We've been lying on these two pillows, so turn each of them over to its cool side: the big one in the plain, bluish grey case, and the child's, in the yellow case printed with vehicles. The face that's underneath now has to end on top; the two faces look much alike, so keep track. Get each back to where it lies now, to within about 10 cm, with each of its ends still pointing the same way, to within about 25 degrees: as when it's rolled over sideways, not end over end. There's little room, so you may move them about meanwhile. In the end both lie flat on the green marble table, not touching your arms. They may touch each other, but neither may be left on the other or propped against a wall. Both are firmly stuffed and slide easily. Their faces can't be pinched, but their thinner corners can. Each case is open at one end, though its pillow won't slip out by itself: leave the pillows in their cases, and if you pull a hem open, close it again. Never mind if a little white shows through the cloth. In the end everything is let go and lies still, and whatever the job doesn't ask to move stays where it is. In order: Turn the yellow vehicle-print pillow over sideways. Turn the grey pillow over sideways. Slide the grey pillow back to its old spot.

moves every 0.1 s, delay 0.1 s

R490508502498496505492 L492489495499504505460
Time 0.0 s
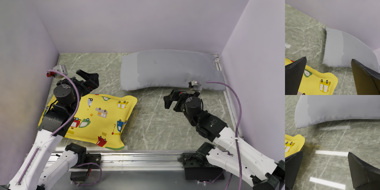C559 R534684362473535590592536513086 L440658373506513599582443503086

R480516504495493509492 L484478489497507511460
R476517505495492511493 L482473487498509512460
R470516507495491515500 L483462483499513515460
R465510508496489519500 L487467480497517518460
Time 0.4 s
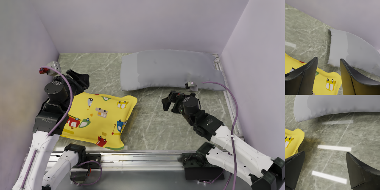C559 R530693362467542585590540516078 L432651370506515599587450503028

R469503507498491519500 L492476482496516516472
R467502508498490521500 L493475480495517517495
R464502507498489522500 L495476478494520518500
R470497507499491520500 L496478481496517515500
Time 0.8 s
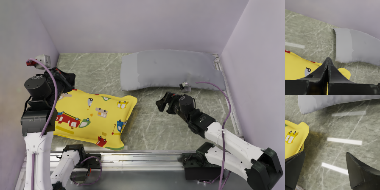C559 R523700363454543578583553519078 L426643366512521597593463497000

R468498507499490521500 L494475479497518517500
R467497507498489522500 L497477476496520518500
R471494507500491520500 L498478479497518515500
R470498506498489521500 L503486485499515510500
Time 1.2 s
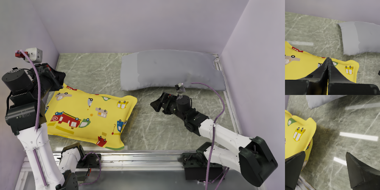C559 R515707364442543570573565521078 L418633362514526596597478491000

R467497505499488523500 L514500490498514505500
R464498506498487525500 L515501492499510503500
R463501505497486525500 L510497494501507502500
R472488504500489522500 L507494496502505502500
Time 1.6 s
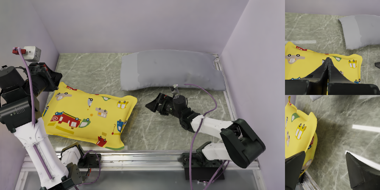C559 R508715364431540560561576520078 L420635360521530593597481485000

R474481505502490522500 L507493496502505502500
R476478505503491521500 L506493497502504501500
R476484505502491519500 L504494498502502501500
R482486505502493515500 L501498500
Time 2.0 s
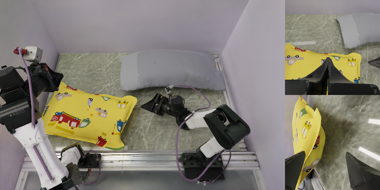C559 R502718364421533552548585520078 L422633359525528593596483480000

R484482506503494514500
R485477508505495514500
R485480509505495513500
R486483509504496512500
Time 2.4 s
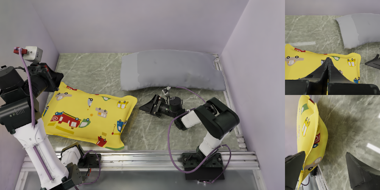C559 R499720363416529547541589519078 L422633359525528593596483480000

R486482510504496512500
R486480510504496513500
R487480510505496512500
R489480509505497510500
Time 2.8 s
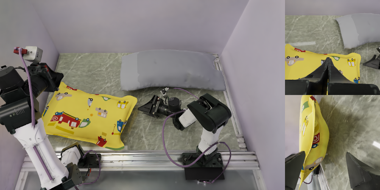C559 R497722363414525544535592517078 L422633359525528593596483480000

R492478509506498508500
R493477510506499507500
R494479510506499506500
R494480510506499506500
